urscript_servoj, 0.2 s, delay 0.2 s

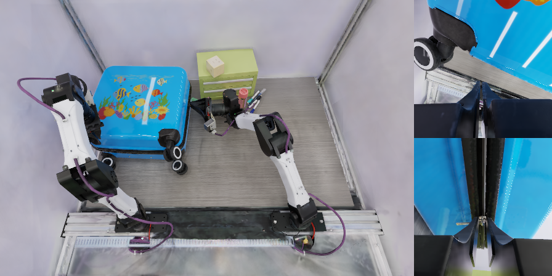R joints 27 145 100 36 -64 -97, 495 108 116, -3 100 -6, 2 6 100, 11. L joints 23 95 107 -87 -5 1, 267 436 253, 21 18 -96, 40 -91 -8, 0. Camera -154 9 951, 50 3 -87, 0 -100 -4
servoj([0.4776, 2.5295, 1.7391, 0.6359, -1.1152, -1.6996]) # right
rq_move(222) # right
servoj([0.4099, 1.6525, 1.8736, -1.5267, -0.0795, 0.0199]) # left
rq_move(255) # left

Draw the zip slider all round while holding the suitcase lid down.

servoj([0.4830, 2.5337, 1.7470, 0.6260, -1.1269, -1.6982]) # right
rq_move(255) # right
servoj([0.5470, 1.7936, 2.0477, -1.5179, -0.0274, 0.2990]) # left
